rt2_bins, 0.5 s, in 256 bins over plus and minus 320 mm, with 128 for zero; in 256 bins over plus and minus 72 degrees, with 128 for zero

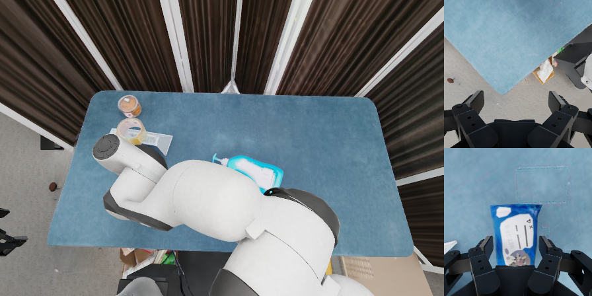R 411 274 76, 0 0 -100, -90 43 0, 62. L 221 500 315, 0 -1 -100, -65 -76 0, 85. Camera 240 -5 870, 36 1 -93, 5 -100 1

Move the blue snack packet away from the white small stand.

0 128 128 132 128 128 128 67 128 128 128 128 128 128 0
